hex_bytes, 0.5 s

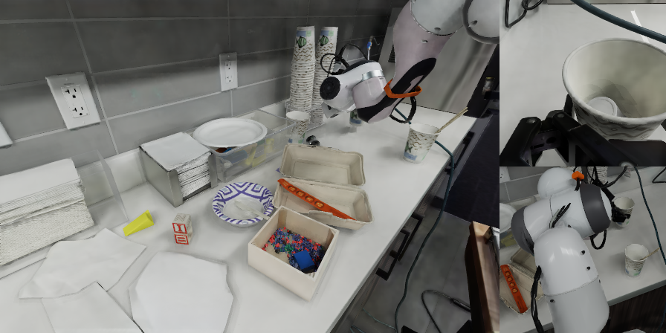R 455 333 962, 63 41 66, 72 2 -70, 78. Camera 430, 0 54 84, 100 0 0

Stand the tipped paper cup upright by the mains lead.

7807ED88F83681E7D21CA
